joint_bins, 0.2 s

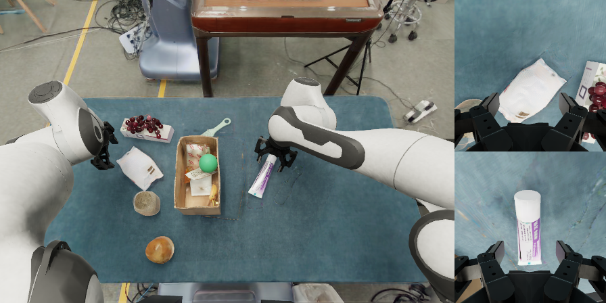R joints -39 50 50 -101 -25 112 1, 550 -161 65, -39 17 -90, -42 -91 1, 68. L joints -38 20 50 -126 -22 137 -112, 536 368 148, 0 1 -100, 100 7 0, 78. Camera 236 -25 889, 40 2 -92, 4 -100 0

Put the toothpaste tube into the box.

130 133 126 130 126 129 126 204 128 128 128 128 128 128 128 233
